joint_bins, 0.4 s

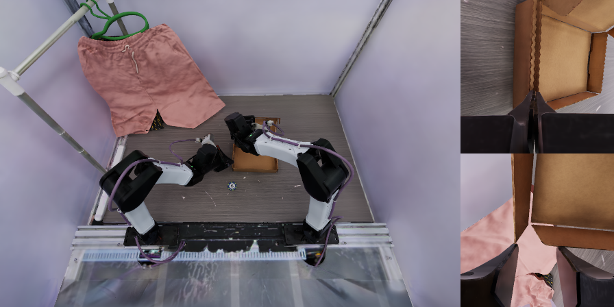R joints 41 108 73 -5 38 110, 441 -20 151, 86 -5 -51, -51 -8 -85, 39. L joints -42 101 39 29 -3 -58, 307 -1 47, 65 -52 -55, 2 -71 70, 0. Camera -116 -7 855, 49 1 -87, -1 -100 -1

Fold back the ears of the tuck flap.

128 128 127 130 129 127 113 128 128 128 128 128 128 0
